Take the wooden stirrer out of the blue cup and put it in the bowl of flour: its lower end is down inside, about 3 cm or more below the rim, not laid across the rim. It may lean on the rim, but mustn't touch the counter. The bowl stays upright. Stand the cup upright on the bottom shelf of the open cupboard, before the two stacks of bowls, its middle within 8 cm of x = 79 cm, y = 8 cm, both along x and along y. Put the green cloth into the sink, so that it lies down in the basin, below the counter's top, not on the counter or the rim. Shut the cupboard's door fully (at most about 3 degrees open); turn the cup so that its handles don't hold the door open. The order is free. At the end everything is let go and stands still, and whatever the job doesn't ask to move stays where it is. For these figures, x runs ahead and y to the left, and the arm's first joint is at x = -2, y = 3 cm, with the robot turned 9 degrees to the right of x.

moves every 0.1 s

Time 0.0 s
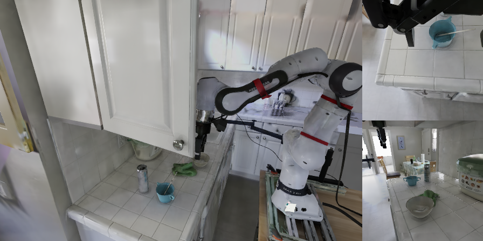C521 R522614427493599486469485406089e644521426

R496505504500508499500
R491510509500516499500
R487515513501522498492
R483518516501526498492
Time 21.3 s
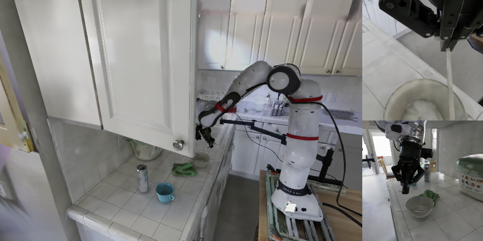C521 R552651517535593511463503593004e611527449

R502499518505504493496
R501500516505503493496
R500500515505503494496
R500500515505503494496
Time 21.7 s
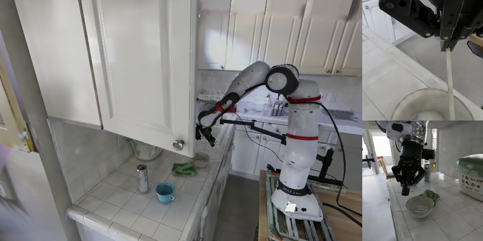C521 R555651520539591513466502594004e610528450

R500500514504503494496
R499500512504502494496
R497500510503501495496
R495501509503501496496
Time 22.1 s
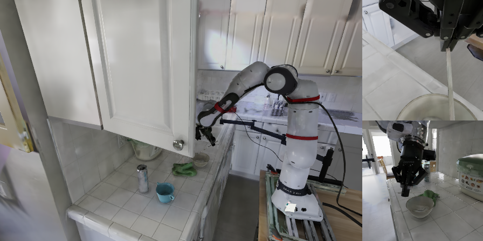C521 R556651522542590514467501594004e609528451

R495501508502501497496
R495501507502501497496
R495501507502501497496
R495501506502500497496
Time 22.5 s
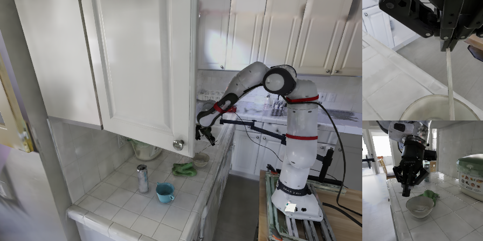C521 R556650523544589514468501595004e608529451

R496501504
R498501502
hold
hold
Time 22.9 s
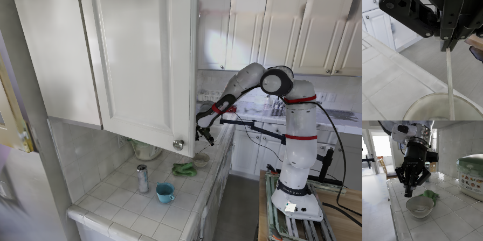C521 R555651524545588515468500595004e606530452

hold
hold
hold
hold
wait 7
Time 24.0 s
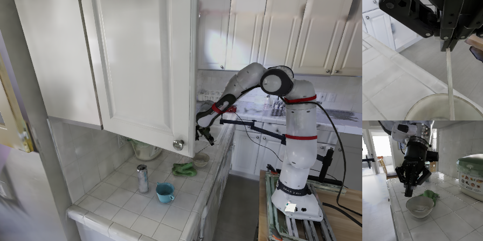C521 R555651524545588515468500595004e606530452

hold
R501501499
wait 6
R500515500
R501527500
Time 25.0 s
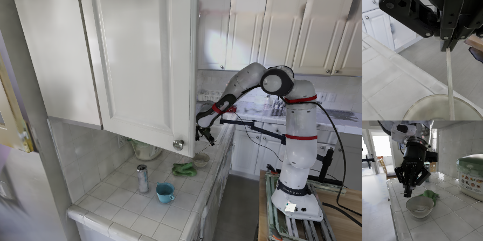C521 R556651524545588515468501595004e606530452

R500531501
R498535503
R497534505
R497532506
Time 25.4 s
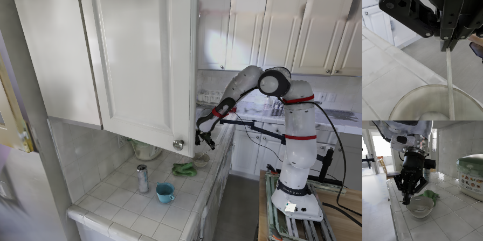C521 R556659522546588514466502594004e604531453

R497528507
R497521508502502502496
R496518508502502502496
R496516508502502502496
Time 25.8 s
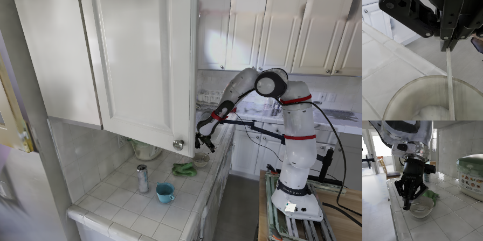C521 R556664522546588514466502594004e602533455

R496517507
R497518507
R497519507
R497517507
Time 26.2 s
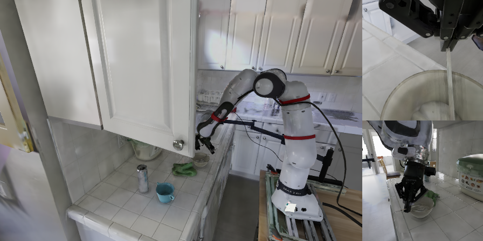C521 R556667522545588514466502594004e601533455

R497514507501502501526
R497511507501502501526
R497509507502502501523
R496508507502502502514
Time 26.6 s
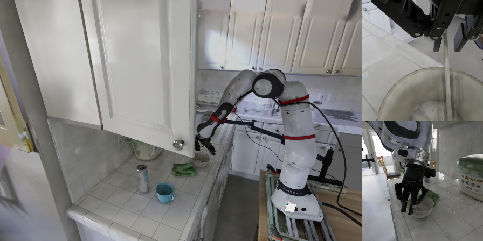C521 R556668522545588514467502594028e600534456

R496508507
R497507506
R498505505
R498503503
